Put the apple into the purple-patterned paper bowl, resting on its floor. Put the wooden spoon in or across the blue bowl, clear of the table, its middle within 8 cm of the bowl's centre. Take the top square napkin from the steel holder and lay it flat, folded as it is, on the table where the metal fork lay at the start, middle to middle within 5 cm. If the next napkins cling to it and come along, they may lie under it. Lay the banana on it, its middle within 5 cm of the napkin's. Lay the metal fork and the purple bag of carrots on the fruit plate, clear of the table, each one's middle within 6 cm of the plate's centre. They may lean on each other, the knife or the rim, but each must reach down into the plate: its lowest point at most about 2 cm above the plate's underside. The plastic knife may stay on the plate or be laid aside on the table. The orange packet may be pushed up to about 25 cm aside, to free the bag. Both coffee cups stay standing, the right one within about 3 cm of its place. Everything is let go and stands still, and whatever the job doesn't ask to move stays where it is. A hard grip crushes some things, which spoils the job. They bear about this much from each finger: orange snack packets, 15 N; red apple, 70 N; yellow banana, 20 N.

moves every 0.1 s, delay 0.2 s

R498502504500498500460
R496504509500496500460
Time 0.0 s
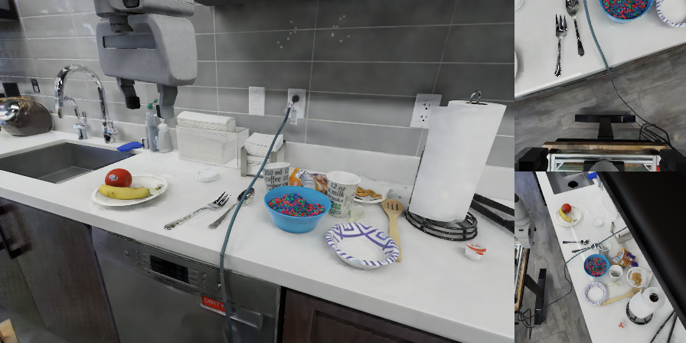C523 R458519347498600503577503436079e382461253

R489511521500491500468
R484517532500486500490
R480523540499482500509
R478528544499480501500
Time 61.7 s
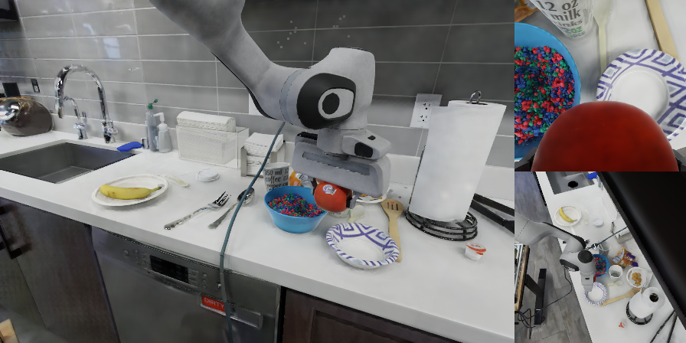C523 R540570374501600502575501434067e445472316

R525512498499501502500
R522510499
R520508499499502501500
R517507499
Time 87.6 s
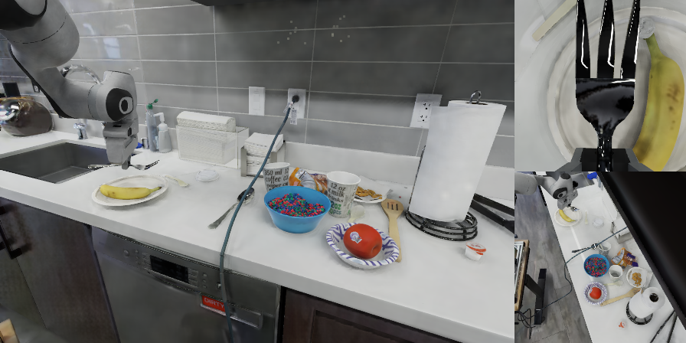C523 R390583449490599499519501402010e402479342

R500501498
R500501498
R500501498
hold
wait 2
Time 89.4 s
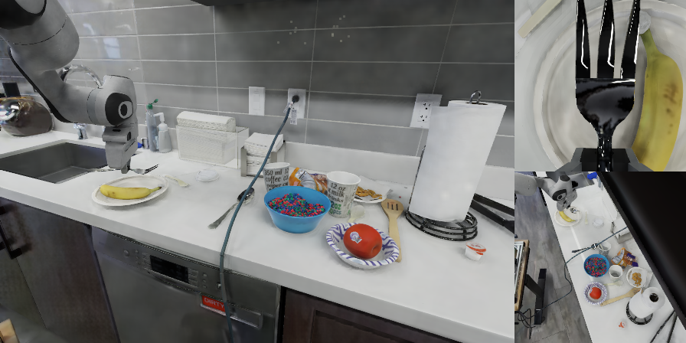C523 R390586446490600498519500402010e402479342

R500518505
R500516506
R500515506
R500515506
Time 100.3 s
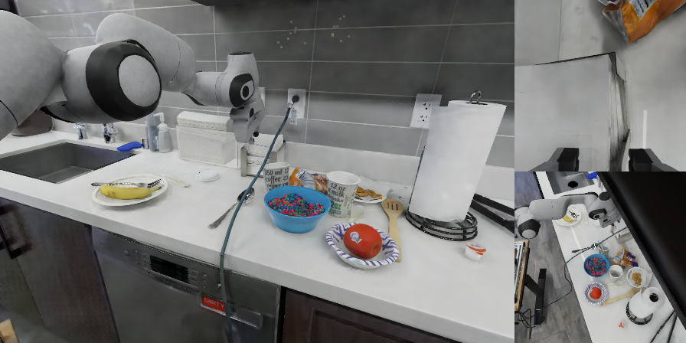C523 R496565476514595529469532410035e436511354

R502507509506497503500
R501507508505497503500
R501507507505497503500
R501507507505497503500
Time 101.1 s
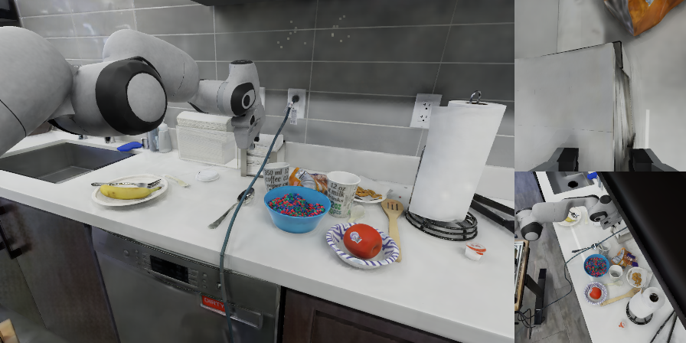C523 R496570478514594530469533411035e437516355

R501500505504497503500
R500500504504497503500
R500500504504497503500
R501500503503497503500
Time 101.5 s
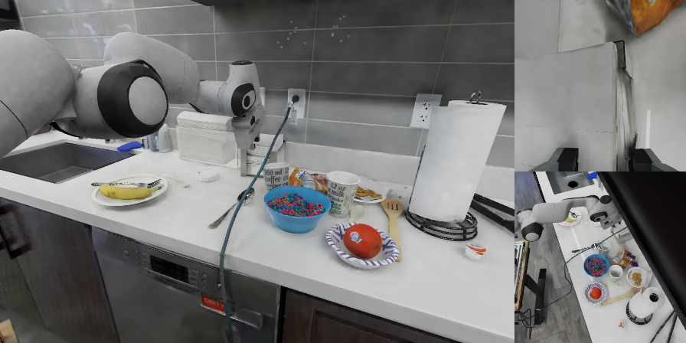C523 R496571479514594531469533411035e437518355

R501501503503498502500
R501501502
hold
hold
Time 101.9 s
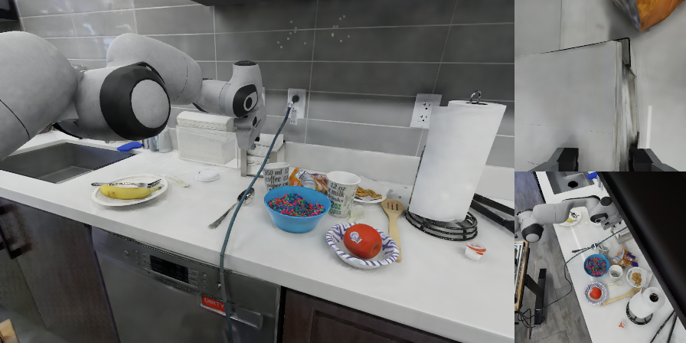C523 R496571479510594534470535411035e438518355

R498500500
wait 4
R499500499499500499495
R499500499499500499495
R499499499499500499491
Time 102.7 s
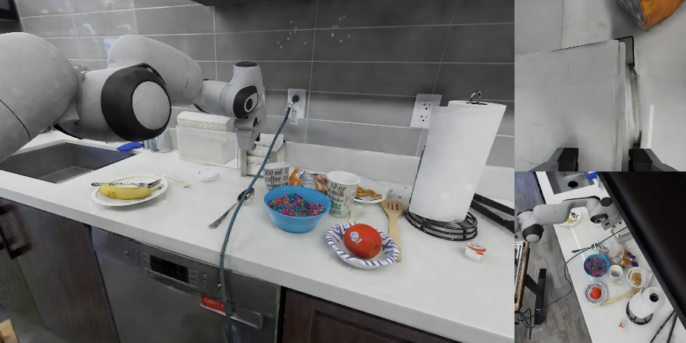C523 R497571480510593535470536412034e438518355

R499499498
R500499498499501499493
R501499498
R502499499500501499495
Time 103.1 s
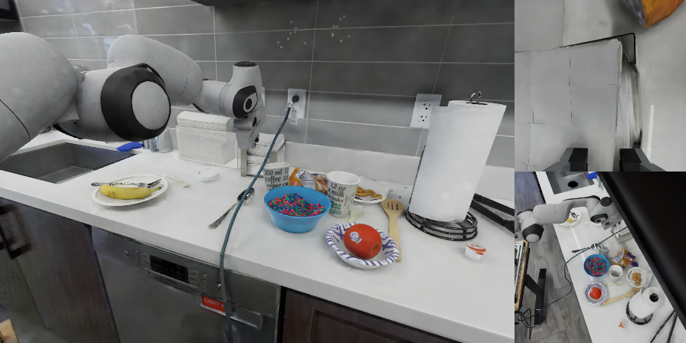C523 R496571480510593535471536412022e438518355

R502499501
R501499502500501500495
R501499503
R502499504501501500495
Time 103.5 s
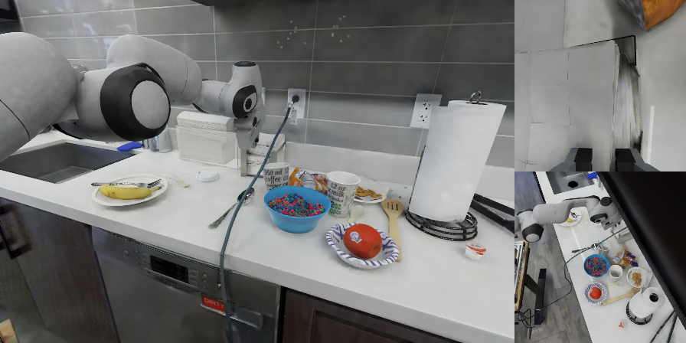C523 R496570480511593535471536411016e438518355

R502499505e502513501
R502500505
R502500505
R502501505501501500495
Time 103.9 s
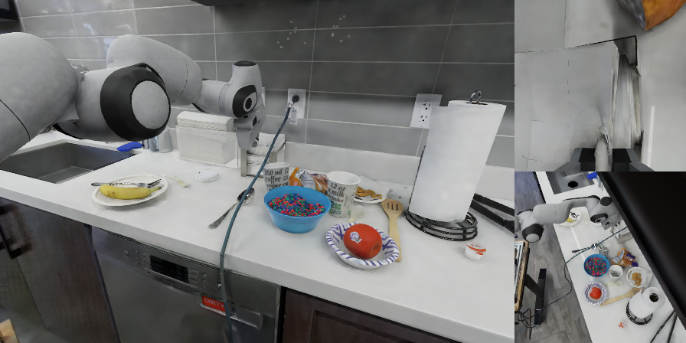C523 R496570480511593535471537412011e438519355

R503501504501501500495
R503501503501501500495
R503501503501501500506
R503501503
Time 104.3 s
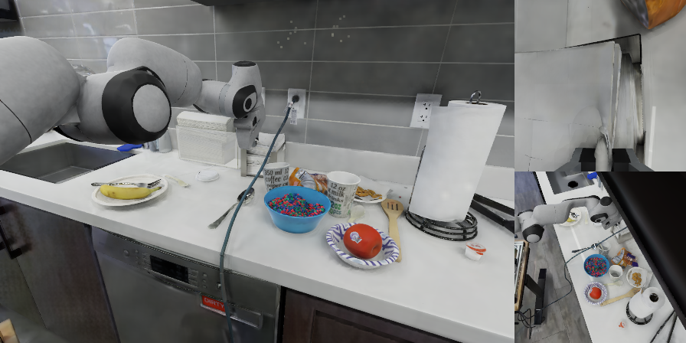C523 R496570481511593536471537412010e438520355

R503500502
R502500502
R502500501
hold
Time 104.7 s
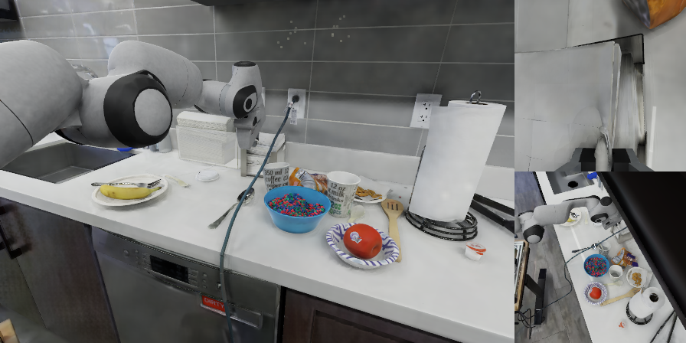C523 R496570481511593536472538412010e438521355

hold
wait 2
R501500500
R500500499
R500500496
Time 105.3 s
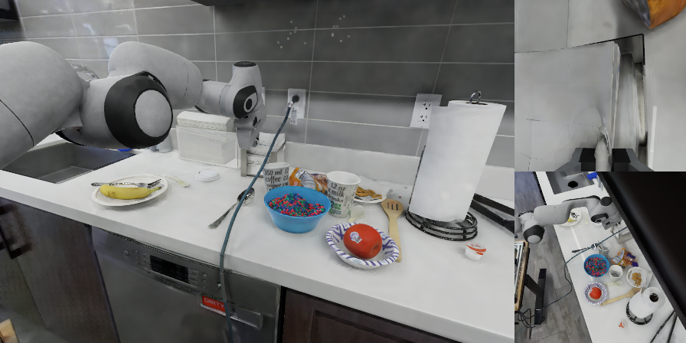C523 R497570481511593536471538412010e438522355

R499500494
R498500492
R496500489
R495500488
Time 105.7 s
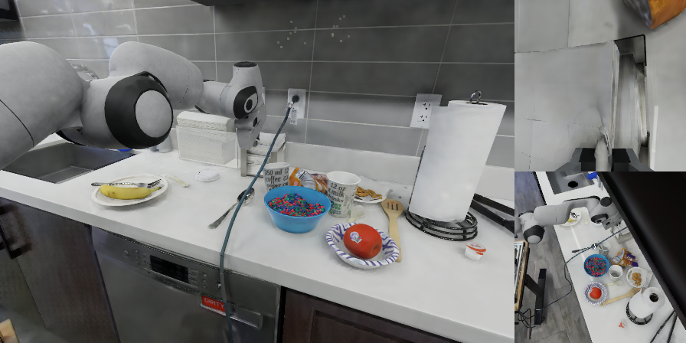C523 R497570482511592537471539413010e438521355

R494500487
R494499487
R494499488497499500500
R494499490
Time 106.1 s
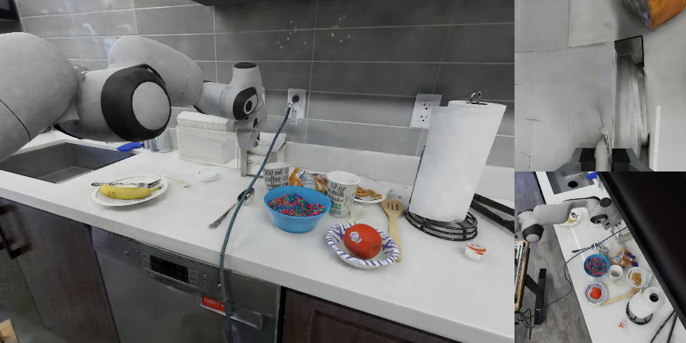C523 R497570481512592538470540413010e438518355

R494498491
R494497492
R494497492
R495497492
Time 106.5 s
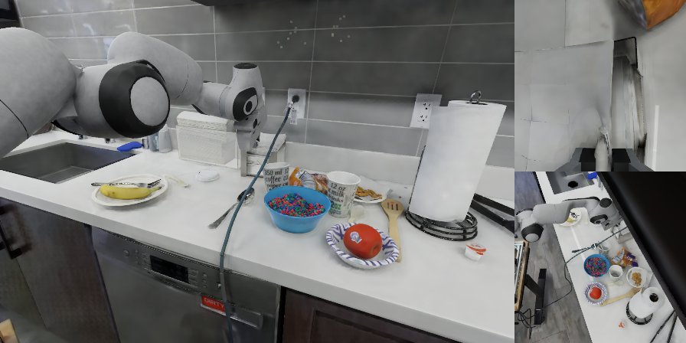C523 R497571480511592537469539413010e438516354

R496499492
R498504492
R500509492
R501512494
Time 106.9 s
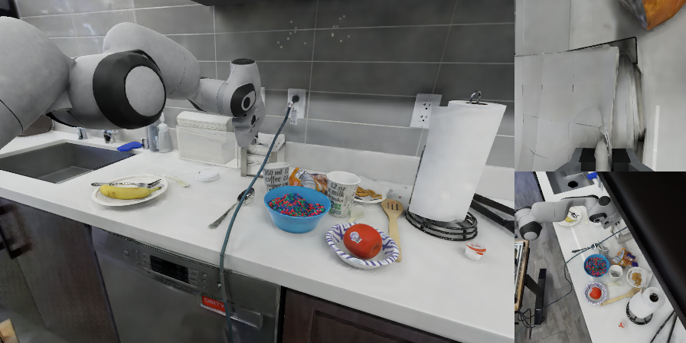C523 R496567480512592538470540413010e437513354

R502510497
R502506500
R501501502
R501499503
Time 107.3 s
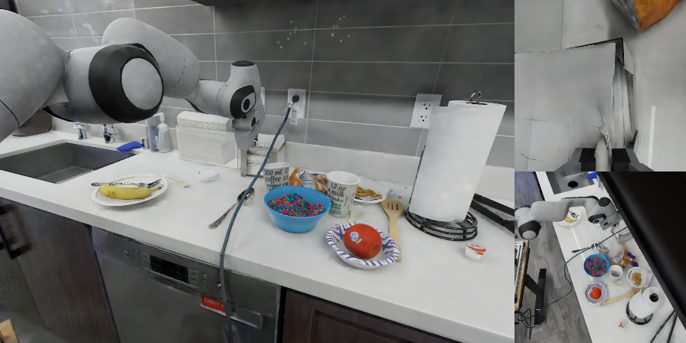C523 R496570478511593536471537412010e436511353

R500498503
R500499503
R501499503
R501499503
R501499502
R501500502
R501501502
R501502501
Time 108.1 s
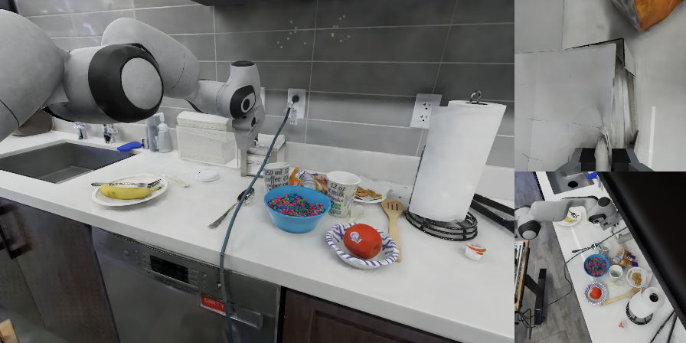C523 R496570478512593536471538412010e436511353

R501502501
R500502500
hold
hold
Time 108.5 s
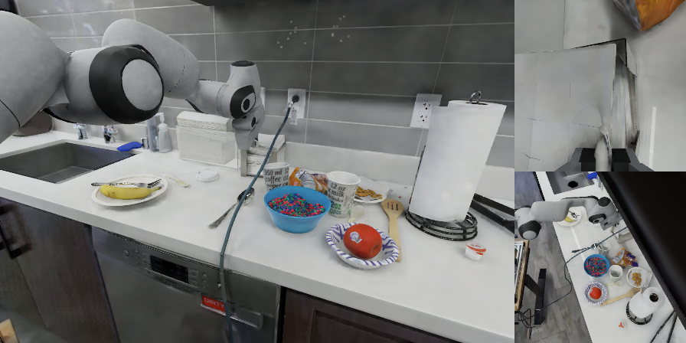C523 R496570478512592536471538412010e436511354

hold
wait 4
R500497500
R501495500
R501488501
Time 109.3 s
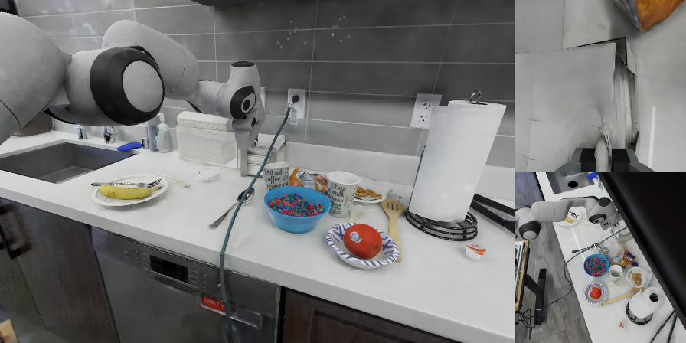C523 R496570478512593536471538412010e436512354

R501482502
R501475502
R501470502
R500466499
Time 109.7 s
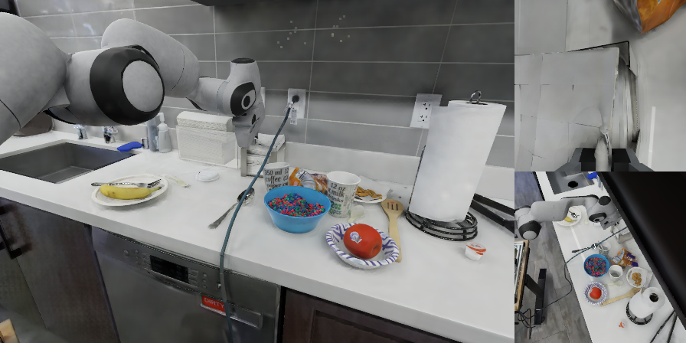C523 R496567479511593536471538412010e437512354

R499462496
R497458489
R495454484
R494455480
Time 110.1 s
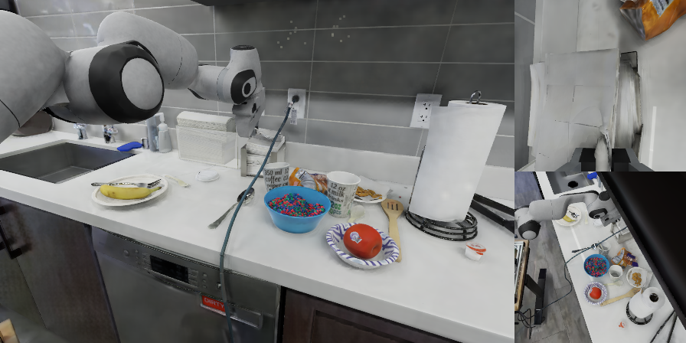C523 R496558479512592537472538412010e437510353

R492459477
R491470477
R491480480
R492492484
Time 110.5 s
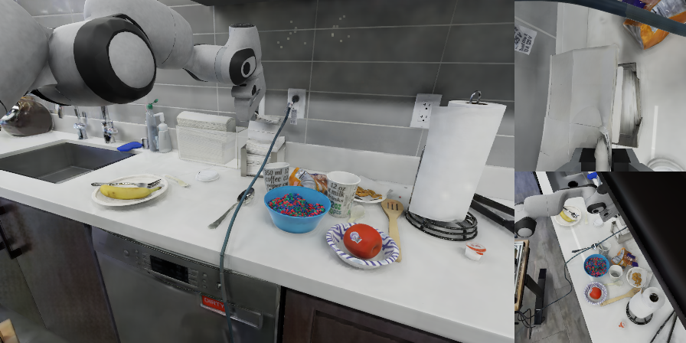C523 R496544477512592538471540413010e436503351

R493499487
R493502490
R494503491
R494501492
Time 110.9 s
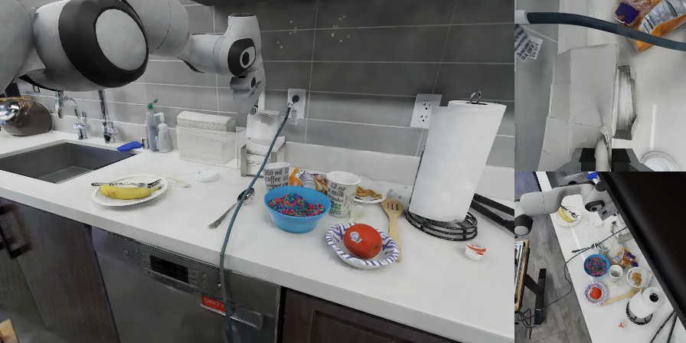C523 R495540475511592537471539413010e435498349

R494500492
R495500493
R496505493
R498510494
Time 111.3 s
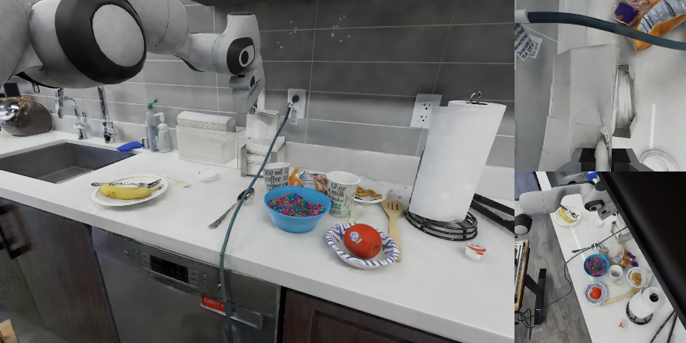C523 R494539474511592537471539413010e434496348

R500514496
R501512498
R502507500
R501501501
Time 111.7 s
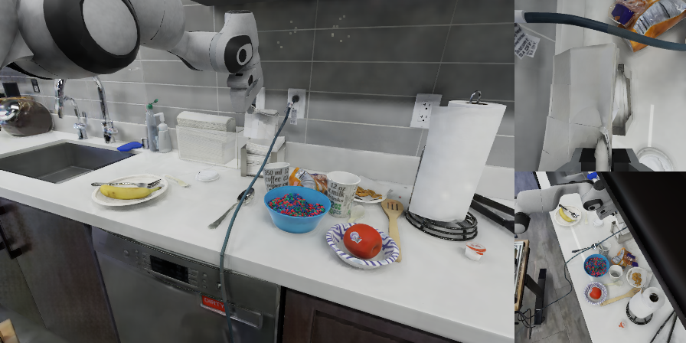C523 R493539472511593536471538412010e433494347

R501498502
R501498503
R501498502
R501498502
R501498502
R501498502
R501499502
hold
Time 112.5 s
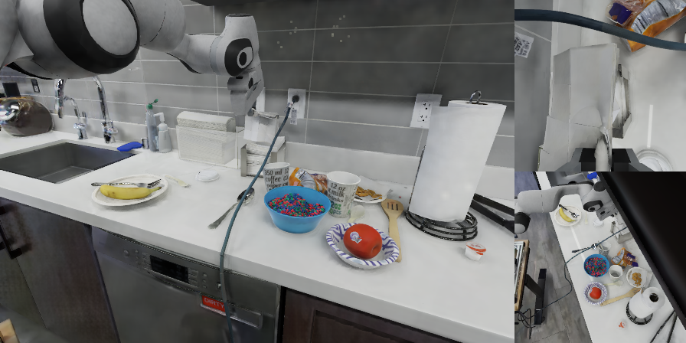C523 R494541472511593536471538412010e433494347

hold
R500502501
R500502501
R500502501
R497502497
R494502494
R484502484500502500500
R475502474500504500500
R467504463500505500500
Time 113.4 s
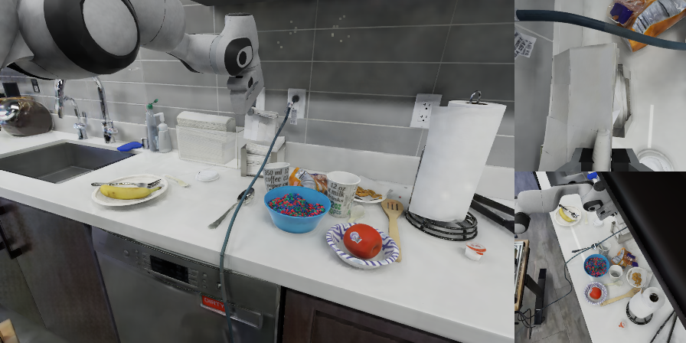C523 R493540472512592536471538412010e433493346

R460505453499506501500
R464504453499505501500
R465510451499505501500
R466517451500506501500
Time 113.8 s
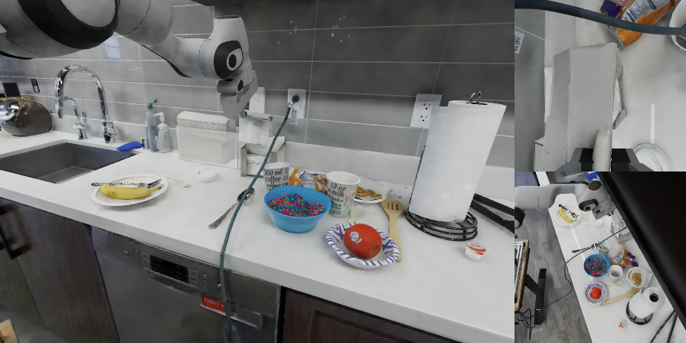C523 R487542468514592536466539414010e428485343

R471519456500505501500
R471525457500506501500
R470528457500506501500
R473525461500506501500
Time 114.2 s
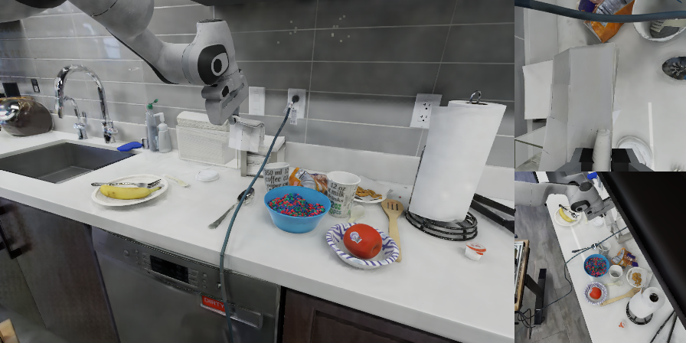C523 R479546460516592535461538416010e422476337

R473527460500505500500
R473528459500505500500
R476523462501504500500
R476526461501503501500
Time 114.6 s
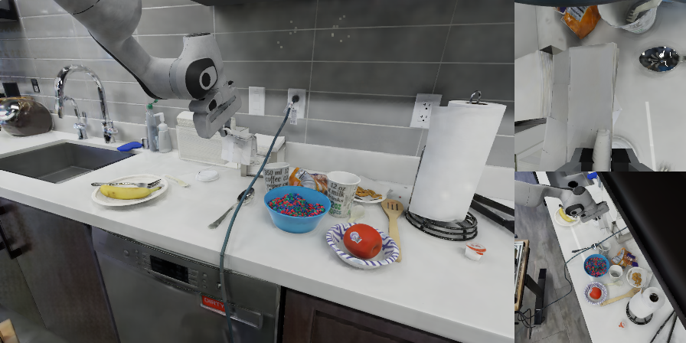C523 R473555453518593533456537418010e419473333

R477527459
R481521463
R481523461
R480525460
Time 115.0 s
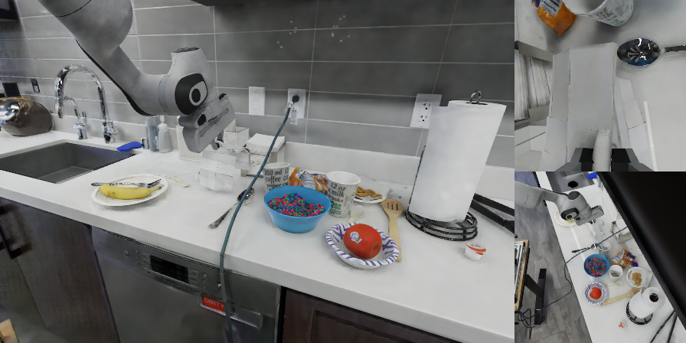C523 R467564446519593533454538420010e417471332

R482519465
R480521463
R479522461
R477523457
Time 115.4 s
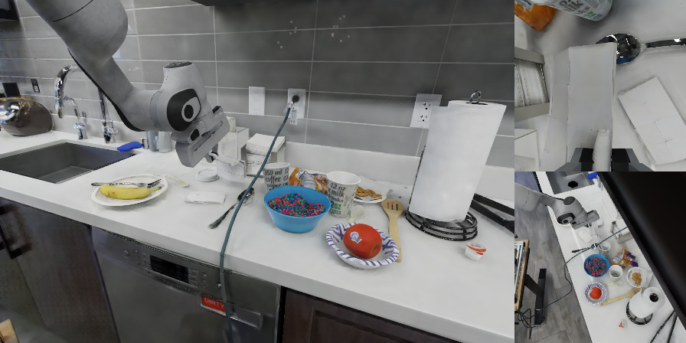C523 R464572440519593532454537420010e416470331

R476524454
R475523453
R475521453e487488485
R475520453e487489486
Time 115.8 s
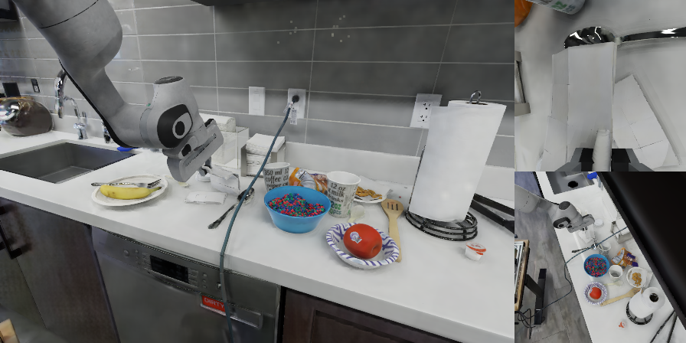C523 R459580432519593533454538420010e414469330

R475520453
R475520453
R477519454
R483512462
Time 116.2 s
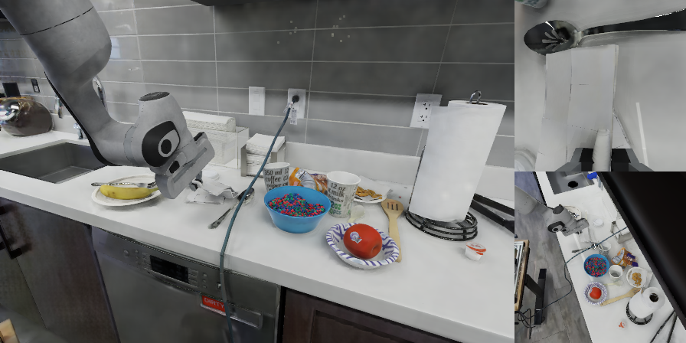C523 R453588424519593532454538419010e412469330

R484509465
R485506469
R485506470
R486504472
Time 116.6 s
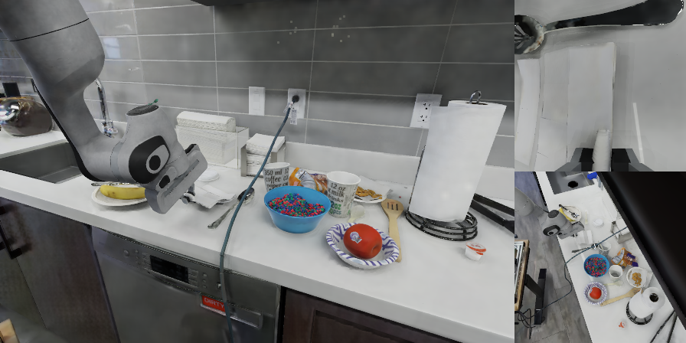C523 R449594416519593532455538419010e411469330

R487503474
R487501476
R488500477
R488500477
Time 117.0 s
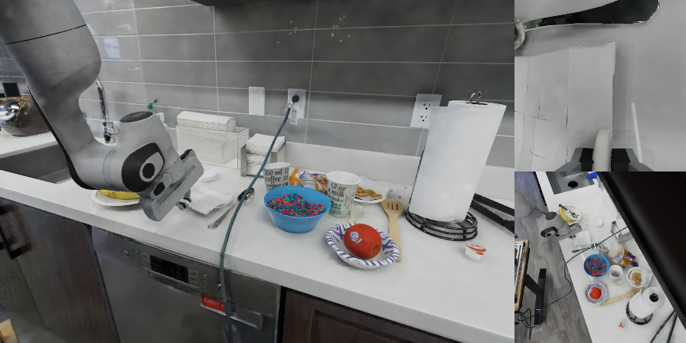C523 R447597412519593532455538419010e410469330

R489499478
R489499479
R489498479
R490497481
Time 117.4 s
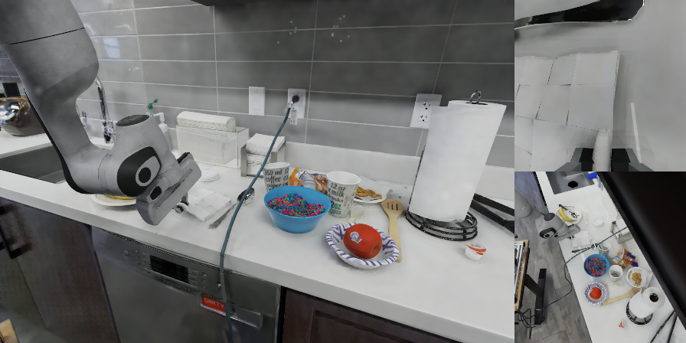C523 R446598410519593532455538419010e410469330

R491496482
R492495484
R493495484
R493495485
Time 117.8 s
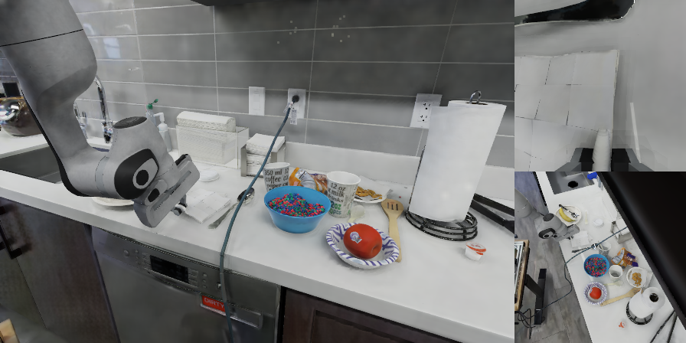C523 R445599409519593532455538419010e410469330

R493495485
R493495485
R495497488
R498498492
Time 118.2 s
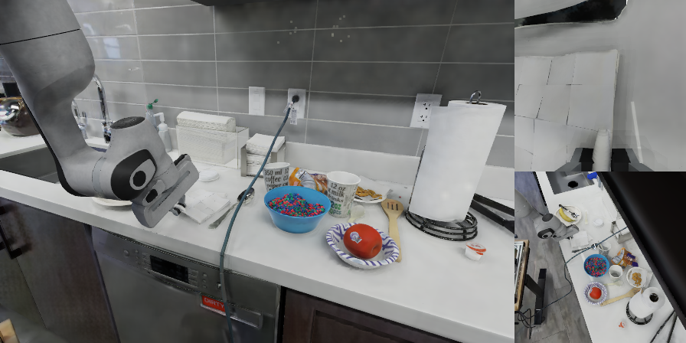C523 R444598408519592533453538420010e409468329

R500499496
hold
R502502502
R502502502
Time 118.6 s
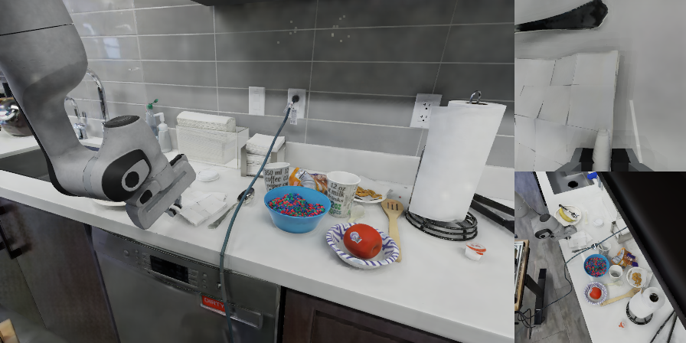C523 R443597405518593533453538420010e409466327

R502502502
R502502502
R502502503
R502502503
